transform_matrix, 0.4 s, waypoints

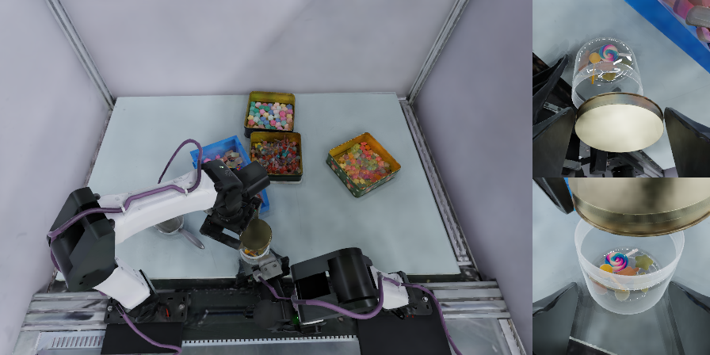R 122 31 24, 95 32 -7, 32 -95 2, 83. L 168 56 110, 10 1 -99, 89 -44 9, 81. Camera -142 16 859, 53 -2 -85, -3 -100 1
right matrix: 0.065 0.318 0.946 0.122 0.038 -0.948 0.316 0.031 0.997 0.016 -0.073 0.024; gripper: 0.083
left matrix: 0.442 0.891 0.105 0.168 0.896 -0.445 0.008 0.056 0.053 0.091 -0.994 0.110; gripper: 0.081

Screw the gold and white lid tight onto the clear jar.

right matrix: 0.074 0.292 0.954 0.132 0.022 -0.956 0.291 0.033 0.997 0.000 -0.077 0.024; gripper: 0.084
left matrix: 0.448 0.890 0.088 0.166 0.893 -0.449 -0.005 0.056 0.035 0.081 -0.996 0.106; gripper: 0.040
